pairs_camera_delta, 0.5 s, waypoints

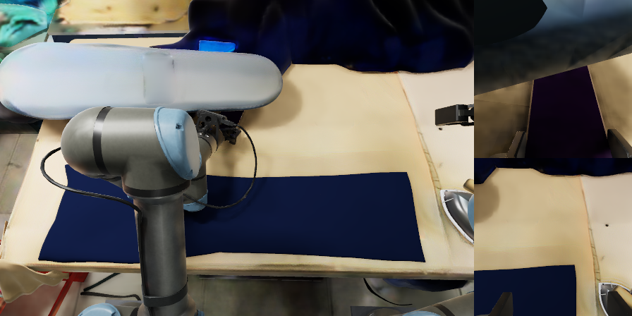R 420 -70 630, 6 1 100, 100 0 -6, 87. L -38 -113 1130, 32 -42 85, 93 30 -21, 75. Camera 960, -5 -46 -89

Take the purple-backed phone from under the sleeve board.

L: position x=-16 y=+43 z=-42 rotation rx=-0.2 ry=+0.1 rz=+0.1 grip=-40
